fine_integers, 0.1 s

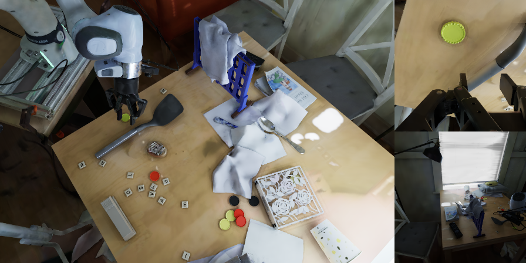R 380 -201 65, -3 -48 -88, 100 -8 1, 47. Camera 738 -534 820, -14 43 -89, 95 30 0
37989,-20130,6487,20235,18682,-5063,4723

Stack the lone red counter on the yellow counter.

41927,-24274,6891,18429,21782,-3361,4735
